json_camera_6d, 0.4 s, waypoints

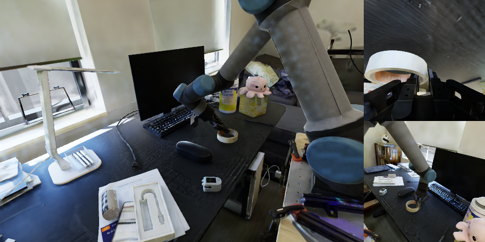R 210 39 906, 76 59 27, 4 -46 89, 13. Camera 489, -5 -90 -44
{"arm": {"position": [0.210, 0.039, 0.906], "rotation": [-0.651, 0.664, 0.368, 0.036, -0.457, 0.889], "gripper": 0.013}}

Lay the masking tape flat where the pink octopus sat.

{"arm": {"position": [0.210, 0.056, 0.914], "rotation": [-0.653, 0.663, 0.366, 0.037, -0.454, 0.890], "gripper": 0.000}}
